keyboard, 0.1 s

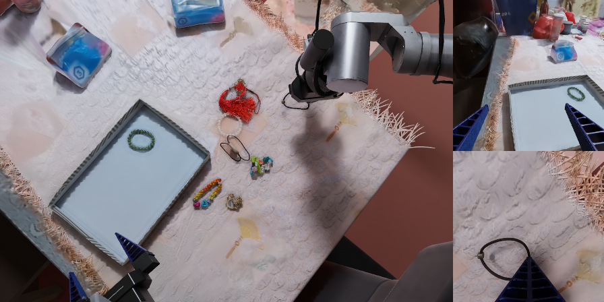R 206 821 316, -2 99 14, 99 0 12, 1. L -234 665 -44, -62 29 73, 75 -5 66, 103. Camera 861, 0 97 22, 100 0 0

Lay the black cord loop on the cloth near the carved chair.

R> a2 f7 s1 x1
